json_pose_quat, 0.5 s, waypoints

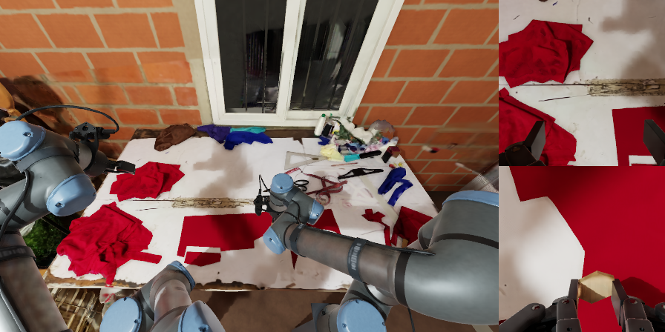R 370 -137 82, 0 0 -100, 99 -11 0, 32. L 380 406 434, 50 1 -87, 0 -100 -1, 87. Camera -57 -35 939, 67 2 -74, 1 -100 -1
{"right": {"position": [0.370, -0.137, 0.082], "rotation": [0.000, -0.746, -0.665, -0.001], "gripper": 0.032}, "left": {"position": [0.380, 0.406, 0.434], "rotation": [0.006, -0.966, 0.000, -0.259], "gripper": 0.087}}

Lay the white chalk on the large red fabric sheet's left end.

{"right": {"position": [0.372, 0.058, 0.088], "rotation": [0.001, -0.746, -0.666, 0.000], "gripper": 0.000}}
